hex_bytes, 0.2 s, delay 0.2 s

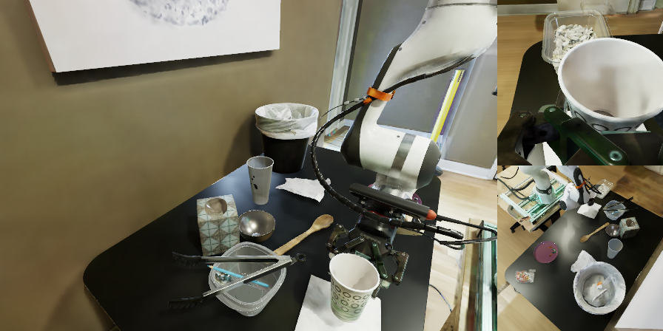R 188 434 309, -57 48 -67, -75 1 66, 81. Camera 567, -1 47 88, 100 3 0

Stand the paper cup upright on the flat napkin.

8008008007F37FC7F213F
